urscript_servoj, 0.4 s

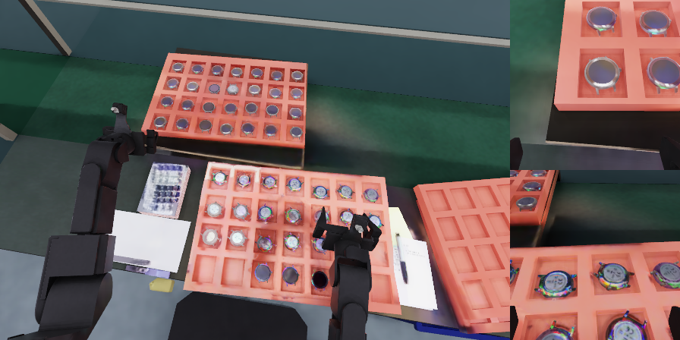R joints 4 6 -2 -105 -5 -1 33, 446 -242 157, 93 -3 -36, -2 -100 2, 99. L joints 29 -16 4 69 13 -6 -50, 606 357 152, 76 5 -65, 6 -100 -1, 91. Camera 238 -44 795, 42 6 -90, 15 -99 0
servoj([0.0650, 0.1021, -0.0275, -1.8371, -0.0802, -0.0208, 0.5772]) # right
rq_move(2) # right
servoj([0.5017, -0.2832, 0.0740, 1.1996, 0.2274, -0.1097, -0.8730]) # left
rq_move(23) # left

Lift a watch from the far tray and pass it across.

servoj([0.7199, -0.2715, 0.0064, 0.7828, 0.1934, -0.1359, -0.7367]) # left
rq_move(74) # left
